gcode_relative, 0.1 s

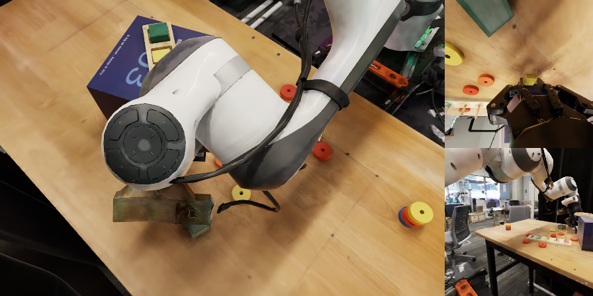R 734 -63 21, -19 -39 -90, 74 -66 14, 38. Camera 830 208 556, -30 -35 -89, -75 66 0

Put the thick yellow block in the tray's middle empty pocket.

G91 G1 X0.0 Y0.0 Z0.0 A0.0 B0.0 C0.0 S0.0
